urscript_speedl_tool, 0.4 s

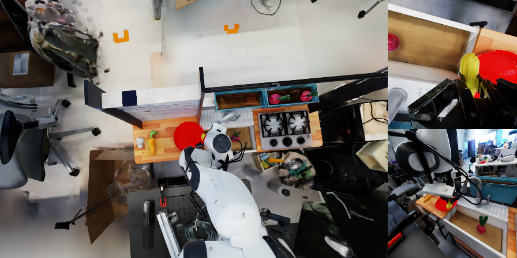R 68 962 17, -10 99 4, -94 -8 -34, 21. Camera 1143, 0 100 9, 100 0 0

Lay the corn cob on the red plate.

speedl(in_tool([-0.034, 0.106, 0.008, 0.06, 0.01, 0.03]), a=5)
rq_move(255)
